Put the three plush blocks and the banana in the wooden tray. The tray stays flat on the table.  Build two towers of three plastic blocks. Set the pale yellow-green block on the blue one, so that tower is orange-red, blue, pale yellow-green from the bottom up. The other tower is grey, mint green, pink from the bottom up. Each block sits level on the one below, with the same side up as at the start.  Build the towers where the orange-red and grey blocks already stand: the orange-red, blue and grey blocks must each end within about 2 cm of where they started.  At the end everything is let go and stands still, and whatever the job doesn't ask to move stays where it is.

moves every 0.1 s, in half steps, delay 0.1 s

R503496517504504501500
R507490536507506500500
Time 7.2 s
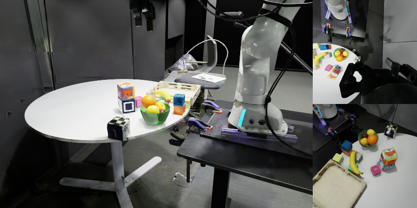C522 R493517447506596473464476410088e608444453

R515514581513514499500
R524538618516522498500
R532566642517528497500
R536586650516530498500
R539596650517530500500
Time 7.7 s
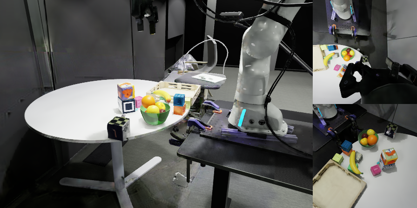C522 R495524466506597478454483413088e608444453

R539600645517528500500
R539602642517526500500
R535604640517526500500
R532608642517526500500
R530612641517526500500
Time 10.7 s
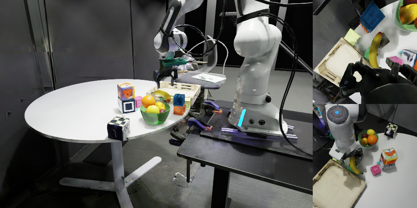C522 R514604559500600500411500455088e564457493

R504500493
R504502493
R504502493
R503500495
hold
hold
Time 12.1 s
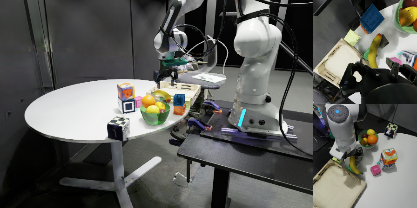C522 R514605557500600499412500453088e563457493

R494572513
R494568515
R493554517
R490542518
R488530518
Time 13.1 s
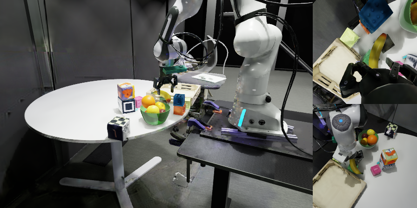C522 R514615558500600500412500452088e559462497

R496512507
R498504503
hold
R501494498
R502492497
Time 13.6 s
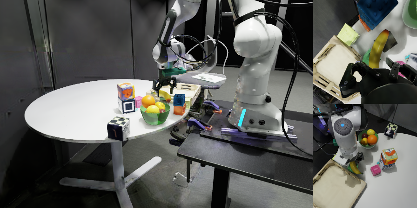C522 R513617560501600500413501451088e557464499

R503492495
R503492495
R503492495
R503492495
R503492495
R503494495
R503494495
R504496493
R506498495
R505500496
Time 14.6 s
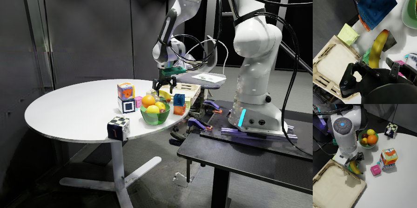C522 R513616559500600500413500452088e558464498

R502500497
hold
hold
hold
R499500502500498500460
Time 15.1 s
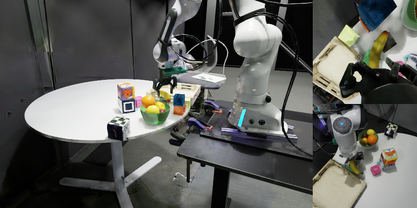C522 R514616559500600500413500451088e558463498

R499500502500498500460
R499500502500500500460
R499500502500500500460
R499500502500500500460
R499500502500500500460
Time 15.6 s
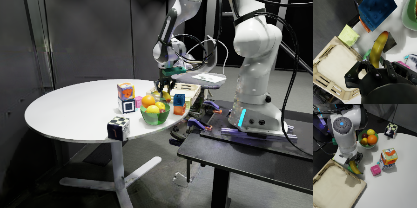C522 R514616559500600500413500451036e558463498

R499500502500500500463
R499498502500500500465
R501466503500498500465
R501432506500498500465
R515400527498482499490
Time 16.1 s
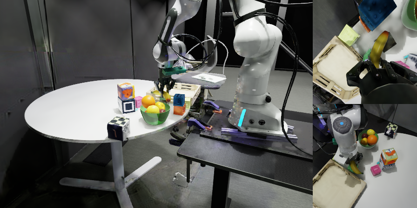C522 R513614559500600500413500451035e560462497

R531376547498468499490
R555392586499446497490
R571416616502430497490
R581462637503418495490
R581498644502412494490
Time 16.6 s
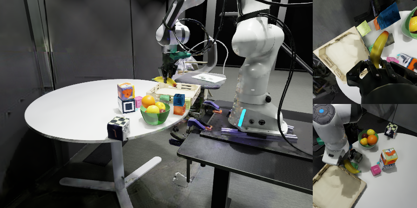C522 R521594573497600500434498425034e569456496

R573530646501410491490
R566552649501410491490
R561572652501410491490
R559586656501410491490
R560594654500410493490
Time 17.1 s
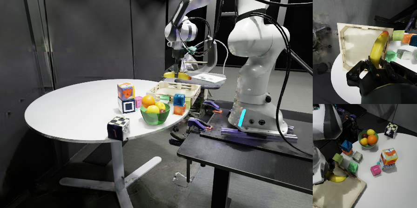C522 R536597597497600501485500401034e574463508

R560600654498412492490
R550598633498426492490
R540596612500440493490
R520576574500462493490
R504554544500478493490
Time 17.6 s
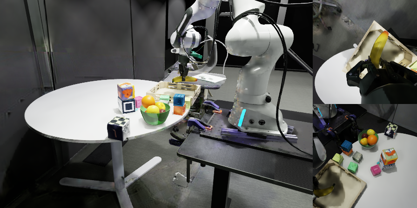C522 R547611619497600500530501405034e577477523

R497534522498488492490
R497520512498494492490
R500516510498496492490
R504520508498496492490
R504522508499498494490
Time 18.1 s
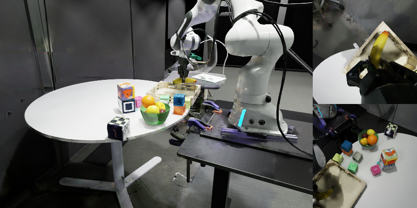C522 R546612620499600500534500406034e577481527

R501520506
R499516504
R498506503
hold
R498494499
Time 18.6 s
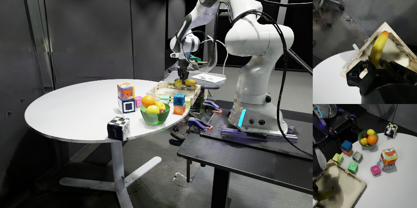C522 R546615621500600500534499406034e577483528

R499492497
R501494496
R502496494
R503496495
R503496495
R503496495
R503496495
R495490472
R489486449
R489514449
R490542457503502499490
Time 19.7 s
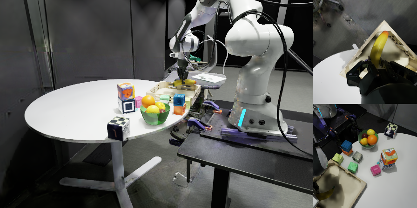C522 R545614618501600498534498406034e576483527

R495564475
R501578488
R503574502
R503566509
R503546514
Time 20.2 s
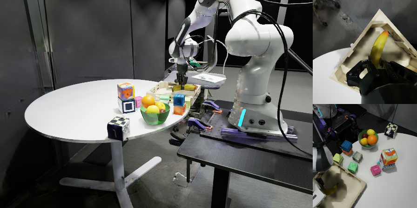C522 R544624613501600498533498406034e575483528

R500528517
R498516521
R498512521
R498512518
R498514511
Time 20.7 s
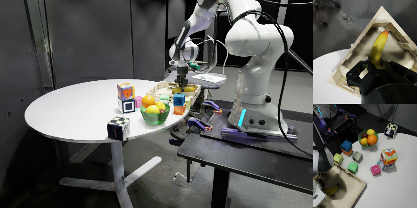C522 R545626614500600500533500406034e575486529

R498512506
R498506503
hold
hold
R501496498
